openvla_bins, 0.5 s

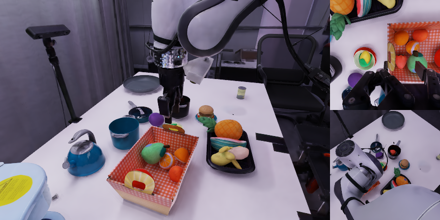R 23 18 606, 4 84 53, -40 50 -77, 59. Camera 494, -1 -87 -50

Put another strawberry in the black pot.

123 184 85 131 140 121 170
